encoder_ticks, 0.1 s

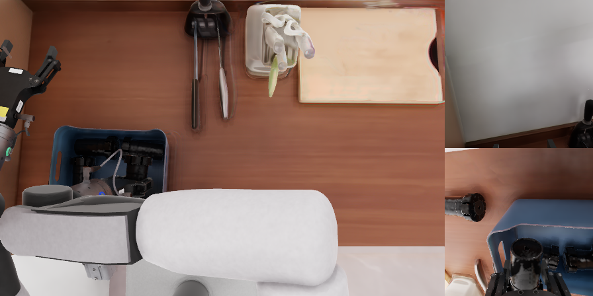R joints 102 -6 -115 -87 2 7 77, 368 62 123, 27 -21 -94, 13 97 -19, 42. L joints -11 8 0 -117 -8 50 -7, 571 207 288, 96 -16 -23, -17 -99 0, 70. Camera 320 -111 849, 16 0 -99, 0 -100 0
3205,1975,736,1063,2068,2133,2927,42,1926,2143,2049,714,1953,2616,1965,70

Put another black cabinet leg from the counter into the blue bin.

3187,1929,669,1095,2087,2144,2876,0,1926,2143,2049,714,1953,2616,1965,70
